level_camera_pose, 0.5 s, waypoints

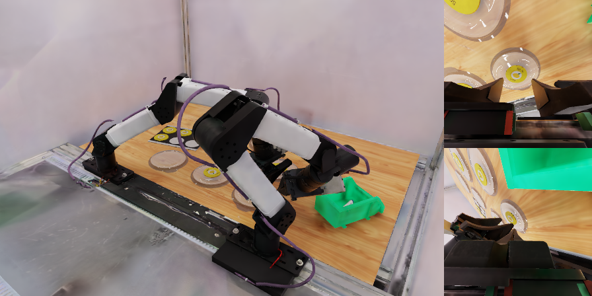R 169 550 743, -11 75 65, 14 66 -73, 0. L 111 572 813, 21 97 10, 52 -2 -85, 71. Camera 621, 0 49 87, 100 0 0
R542638436489575565514566427000 L528643453521597510552498415071

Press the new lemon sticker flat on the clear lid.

R540642445498568573522572434000 L528642454520597510553498415050
